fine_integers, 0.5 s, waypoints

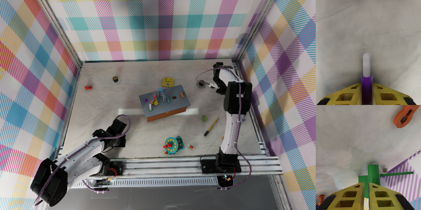R 437 -439 40, -3 -60 -80, 75 -54 38, 4. L 149 232 14, 28 -5 -96, -11 -99 1, 10. Camera -162 21 959, 49 -1 -87, -2 -100 -1
43659,-43861,3970,23162,10275,-3818,353,14907,23177,1421,30731,-1727,4481,962

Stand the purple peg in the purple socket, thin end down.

43422,-45456,5770,24477,9848,-4415,3179,14907,23177,1421,30743,-1726,4458,0
